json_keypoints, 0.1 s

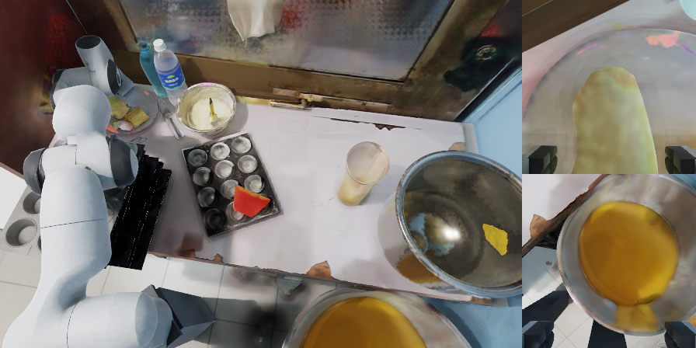R 330 -216 316, 0 -2 -100, 1 -100 2, 78. L 303 963 51, -5 10 -99, 35 -93 -11, 78. Camera 274 45 966, 26 33 -91, 79 -62 0
{"right": {"points": [330.4, -213.9, 435.9, 329.7, -167.1, 315.0, 331.1, -265.0, 316.8]}, "left": {"points": [308.5, 950.5, 170.6, 319.8, 917.3, 45.8, 285.3, 1008.3, 57.0]}}

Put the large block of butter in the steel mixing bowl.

{"left": {"points": [308.9, 952.3, 167.3, 321.3, 920.3, 42.3, 286.1, 1011.0, 54.0]}}
